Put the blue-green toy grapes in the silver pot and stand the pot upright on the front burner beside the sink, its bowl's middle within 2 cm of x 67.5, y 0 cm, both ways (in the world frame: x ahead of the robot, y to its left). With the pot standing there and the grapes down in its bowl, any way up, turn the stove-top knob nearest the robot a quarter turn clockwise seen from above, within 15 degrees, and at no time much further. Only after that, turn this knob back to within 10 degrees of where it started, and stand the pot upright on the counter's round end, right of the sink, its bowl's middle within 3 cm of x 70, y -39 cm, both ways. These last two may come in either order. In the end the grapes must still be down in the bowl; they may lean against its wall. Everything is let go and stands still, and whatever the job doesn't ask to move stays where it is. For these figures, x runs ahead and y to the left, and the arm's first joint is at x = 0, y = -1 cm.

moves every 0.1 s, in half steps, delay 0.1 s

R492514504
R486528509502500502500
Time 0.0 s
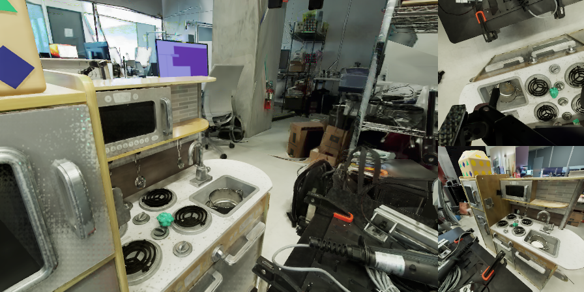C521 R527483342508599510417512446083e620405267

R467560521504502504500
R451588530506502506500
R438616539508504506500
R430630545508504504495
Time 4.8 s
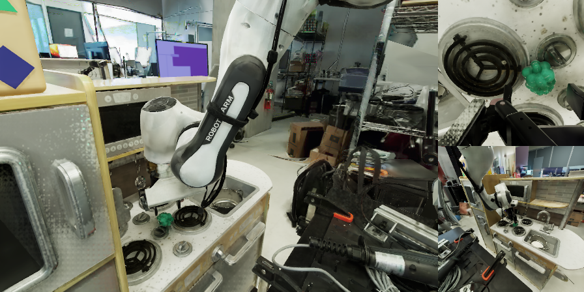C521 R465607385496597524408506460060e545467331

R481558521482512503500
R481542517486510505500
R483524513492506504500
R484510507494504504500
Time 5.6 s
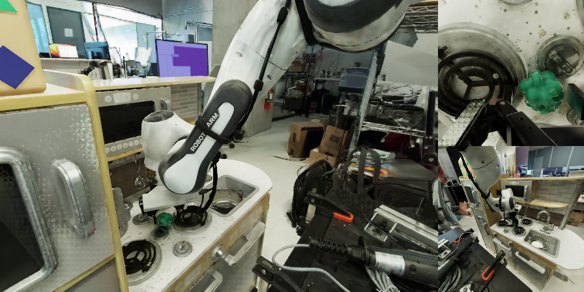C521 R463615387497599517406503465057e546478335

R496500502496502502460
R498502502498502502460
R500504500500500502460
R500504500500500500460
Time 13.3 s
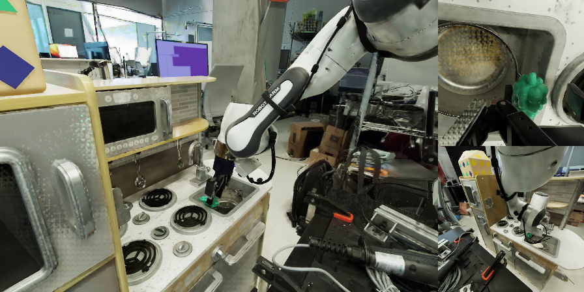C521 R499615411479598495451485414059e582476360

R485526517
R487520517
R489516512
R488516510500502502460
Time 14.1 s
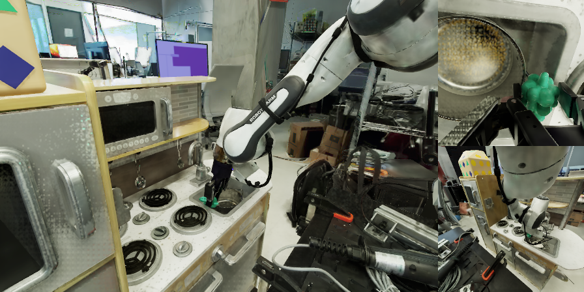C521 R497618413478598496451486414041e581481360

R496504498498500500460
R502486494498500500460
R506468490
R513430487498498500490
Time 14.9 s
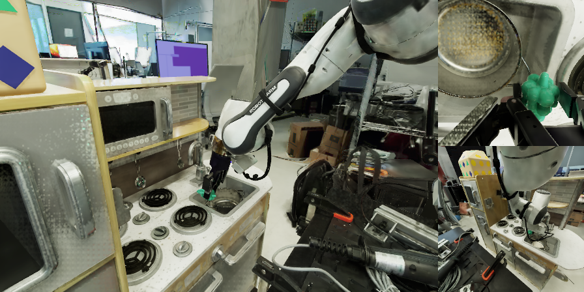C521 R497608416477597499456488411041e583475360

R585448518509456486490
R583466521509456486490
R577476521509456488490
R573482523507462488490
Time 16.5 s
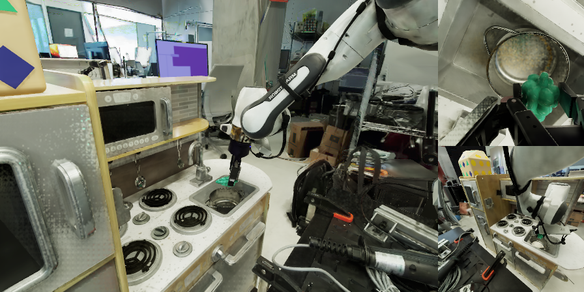C521 R515604427486599501489500401041e591470361

R506492496
R502496494
R502498492
R502500492
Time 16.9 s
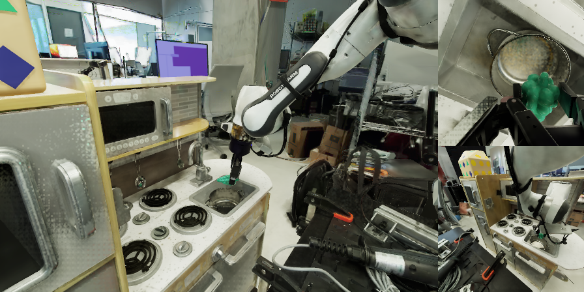C521 R516603427486599501488500401041e592469361

R502500494
hold
hold
hold
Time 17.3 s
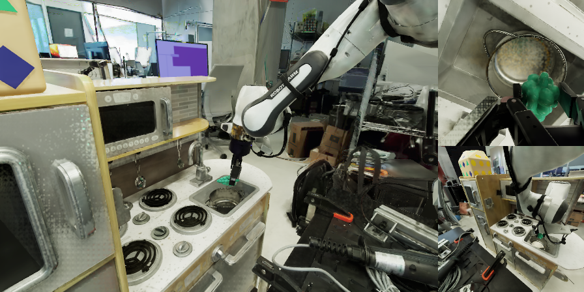C521 R516603426487599501488499401041e592468361

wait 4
R498520504
R498538504
R494570506
R486600509
R477620513
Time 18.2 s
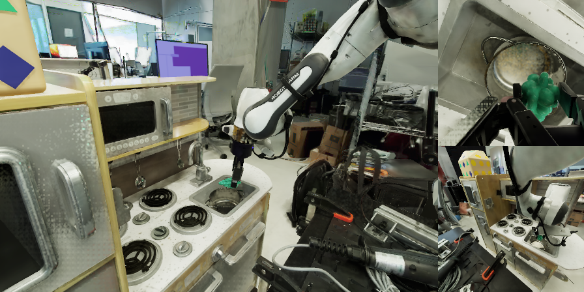C521 R518606425488599500487498401041e592470362

R467630517504498504490
R465620522504496504490
R467608523506496504490
R473584527506496504490
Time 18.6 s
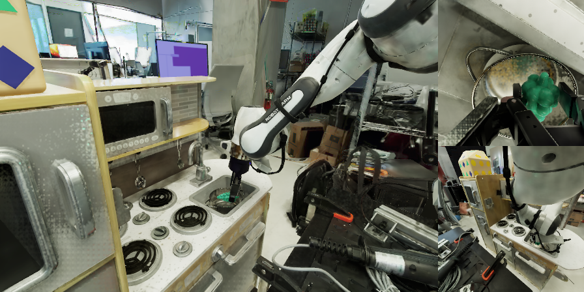C521 R516621424488599499487497401041e589482362

R477564527506498504490
R481542525506498504490
R485528523506498504490
R487522521504496502514
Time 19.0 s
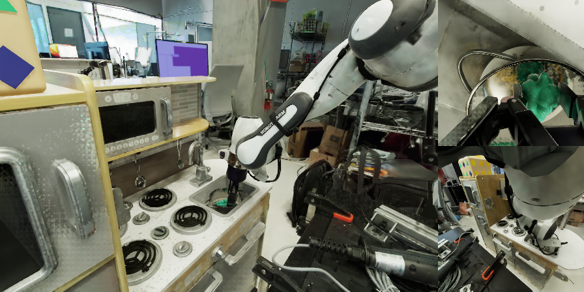C521 R515628425487599500487498401041e586490361

R489518516504496502512
R489518514504496502512
R488520510502496502507
R492498508
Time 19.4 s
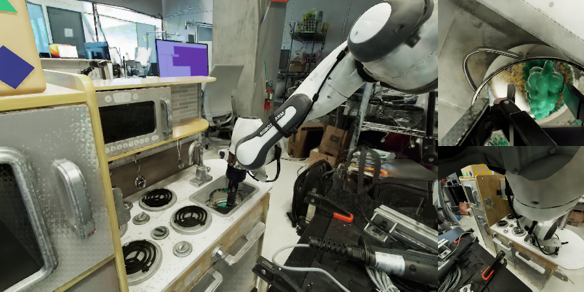C521 R514629427487599501488499401053e586491361

R498476506
R506436504
R512404501
R505398468502502492488
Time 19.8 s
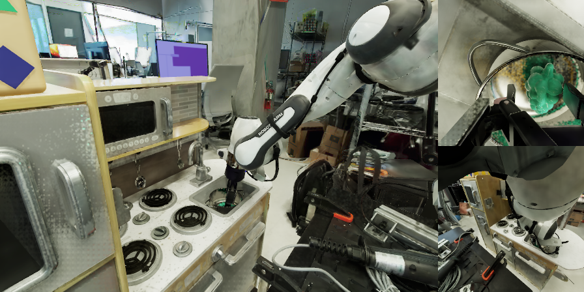C521 R513627428486599502489501401053e585491361

R497404430503502484488e471360487
R492430404503504478481
R492452396505504474490
R500466414505504478487
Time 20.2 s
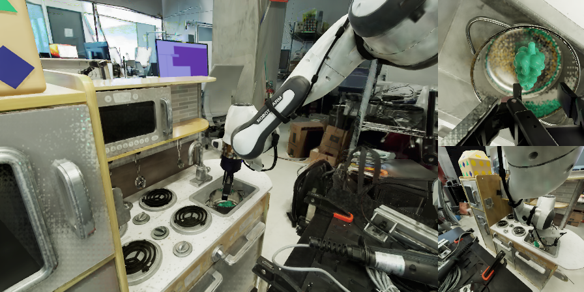C521 R508617421493600504490503401033e580478359

R511474435505504482494
R524478463503506488500
R531482481502506492500
R532482489502506496500
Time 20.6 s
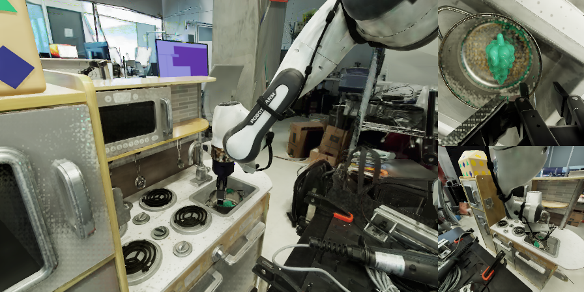C521 R506615414499600506490506401027e574473356

R528484491
R524484489
R519484487
R517486487
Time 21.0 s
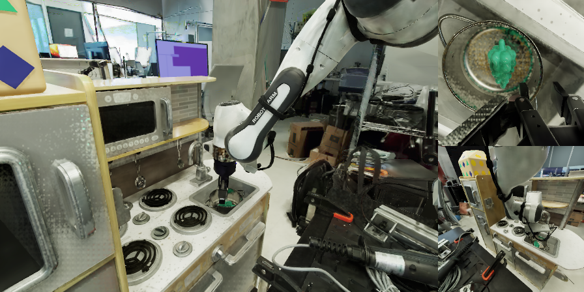C521 R508615415500600507489507401027e574471356

R513492487
R510496490
R506502494
R502504496
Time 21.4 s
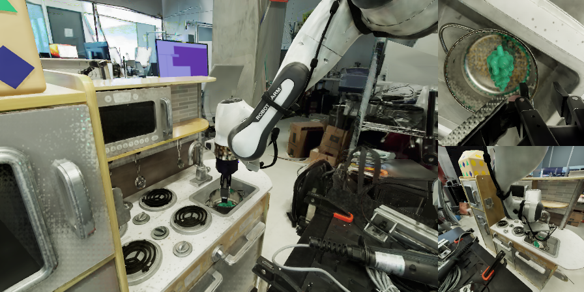C521 R510613413501600507488507401027e575468356

R498504500
R496504502
R494502502
R494502502
R494502502
R494502502
R496502502
R496502502
R496502502
R496522502
R496542502
R496566502
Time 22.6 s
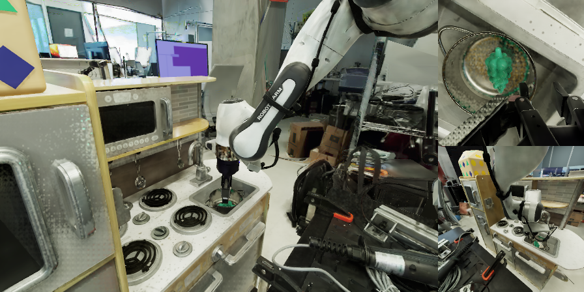C521 R510613413501600507488507401027e575469356

R496582504
R496578506
R496566510
R495542512
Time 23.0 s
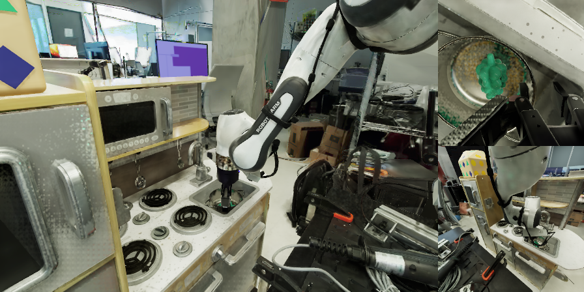C521 R510623411500600505487505401027e574476357

R495524514
R495512512
R498508510
R500508508502496498492
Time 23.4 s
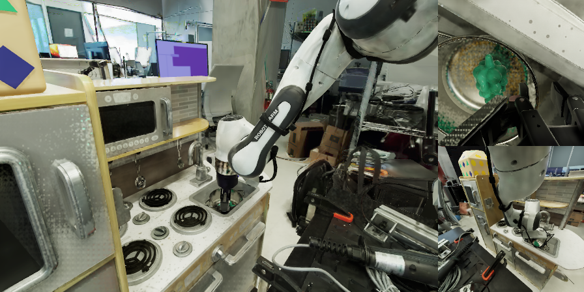C521 R509625412500600506487506401027e574479357

R502508506502496498492
R502508506502496498475
R500508504502498498480
R500504502500498500483
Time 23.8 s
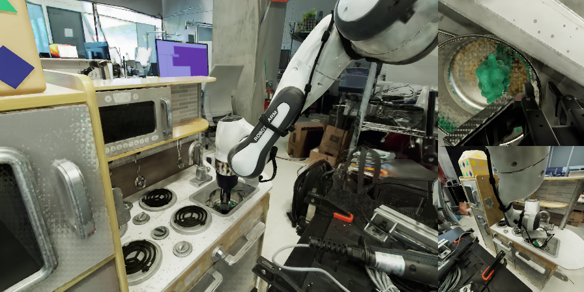C521 R510626413501600507488507401013e573480357

R498502500500498500492
R500480498498500500493
R502460498498500500493
R502422498498500500493
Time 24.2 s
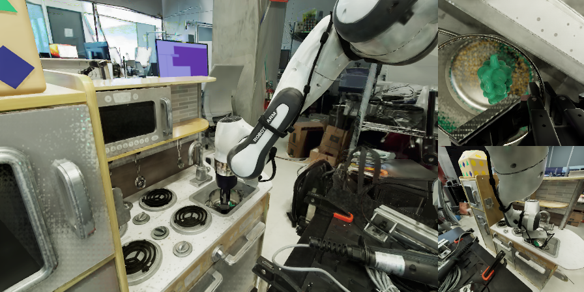C521 R509626413501600507489507401007e573480356

R502386496
R505356488
R513342477
R501360440494494496493
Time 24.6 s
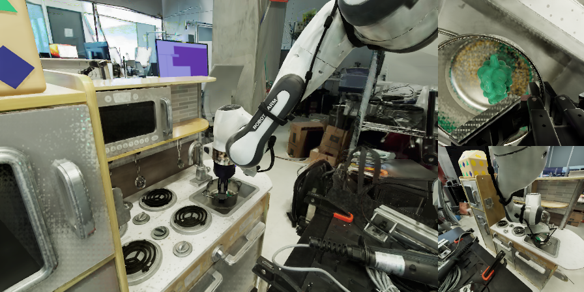C521 R507615417499600510490510401007e573473356

R488384404492486494493
R464426367492474494493
R450458348492468492493
R444480350496464492493
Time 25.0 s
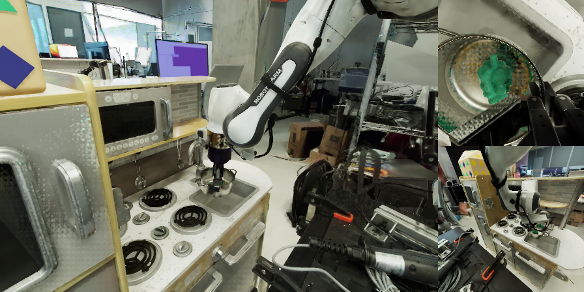C521 R500601408497600509497509400006e574460353

R438492360498464494493
R447492386498468496493
R454492408500474498493
R469490437500480498493e477482479
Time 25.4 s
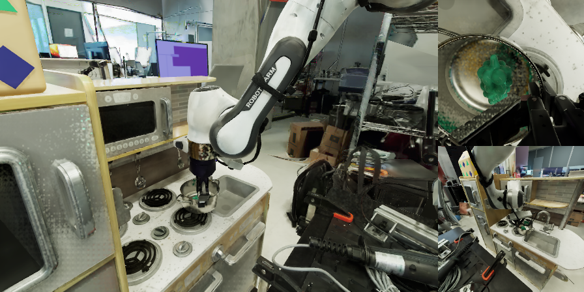C521 R489602388498600507515507401006e567458348

R480490455500484498493
R493488474500490498493
R503488486
R510488494
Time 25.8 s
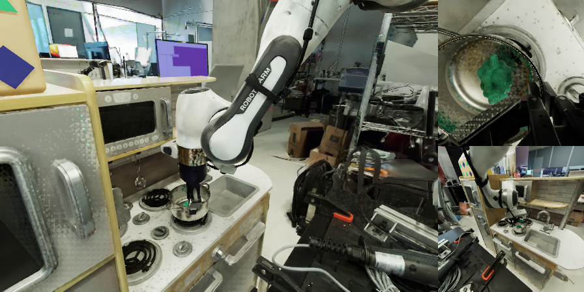C521 R484603381498600507523507403006e563458346

R512488497
R510488496
R510488496
R508488494
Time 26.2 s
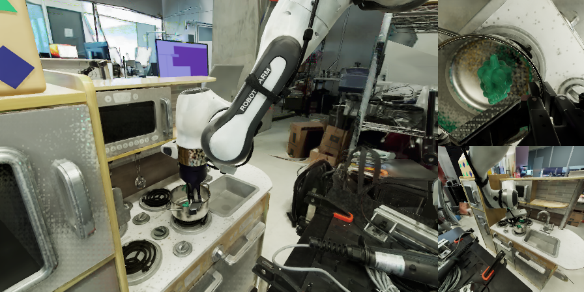C521 R484603381498600507523507403006e563458346

R508488494
R508488494
R508490496
R506494498
R504498498
